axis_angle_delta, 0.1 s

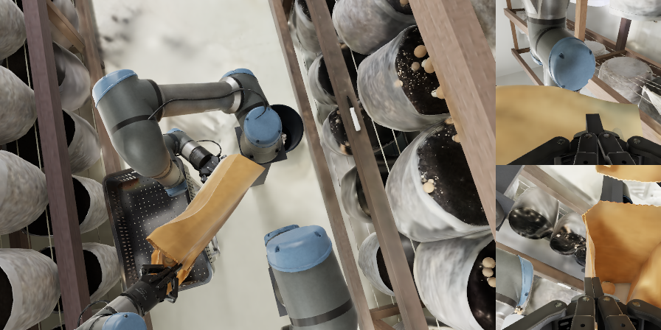R -329 -89 1207, 60 33 -73, -62 77 -16, 2. L -142 136 1040, 55 -74 39, 82 56 -8, 0. Camera -117 -30 2192, 4 18 -98, 97 -23 0

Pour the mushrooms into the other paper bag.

right position: 0.1 0.0 -0.3; rotation: 0.75 -0.66 0.05 0.5; gripper: 0.2
left position: 0.0 0.2 0.0; rotation: -0.30 0.81 -0.50 0.1
